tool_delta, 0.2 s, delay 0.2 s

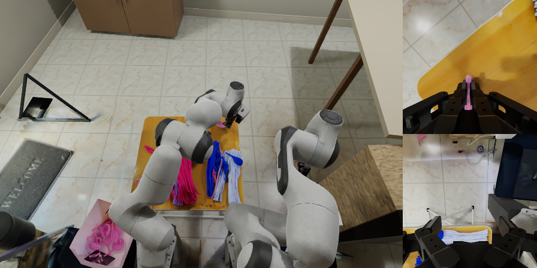R 379 940 440, -2 100 -1, -4 -1 -100, 85. L 146 1198 813, -3 100 -2, -63 -3 -77, 5. Camera 1247, -1 85 53, 100 1 0

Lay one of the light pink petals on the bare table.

R500500500 L501482519503502497496
